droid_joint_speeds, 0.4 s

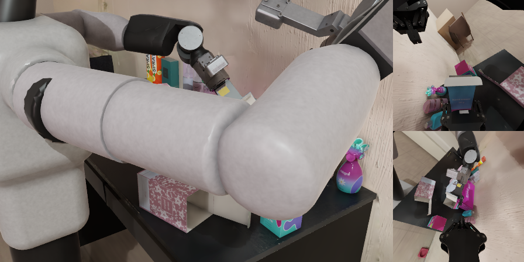R joints 101 73 -89 -92 45 -14 70, 444 -189 331, 21 79 -58, 79 21 58, 0. L joints -85 35 92 -96 -28 18 -37, 473 -74 176, 26 -67 -69, -81 25 -54, 58. Camera -118 -704 559, 51 76 -41, 83 -56 0

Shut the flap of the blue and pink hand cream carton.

[0.05, 0.00, -0.06, 0.00, 0.01, -0.01, 0.00, 1.00, 0.51, -0.01, -0.25, -0.21, -0.35, 0.34, 0.62, 0.32]
